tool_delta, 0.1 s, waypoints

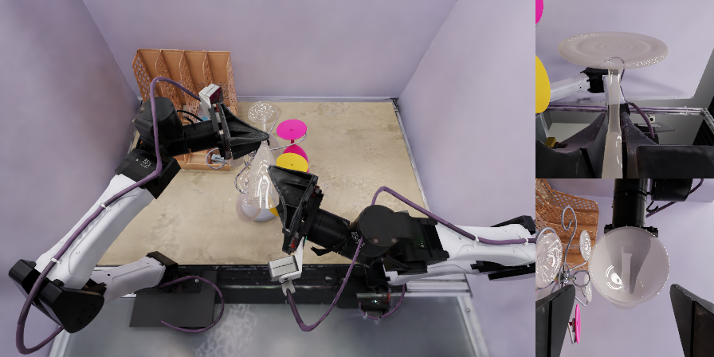R 12 421 216, -90 5 44, -6 -100 -1, 88. L -10 419 328, 96 1 28, 0 -100 4, 11. Camera 856, 0 87 48, 100 0 0

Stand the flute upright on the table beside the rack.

R500505510497501501501 L500500500500500500489
